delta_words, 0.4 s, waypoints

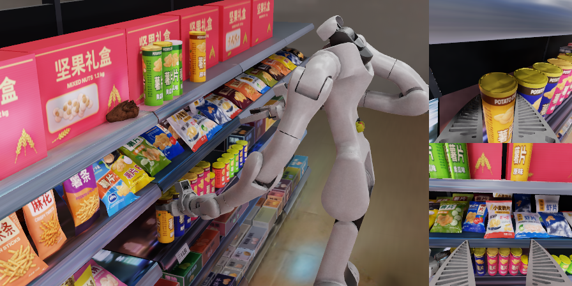R 135 621 2022, -87 34 36, 37 -3 93, 119. L -199 950 1871, -53 38 76, 82 1 57, 68. Camera 785, 0 34 94, 100 0 0

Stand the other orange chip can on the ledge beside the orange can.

L right 63 up 12 near 55 cw 1 close 5
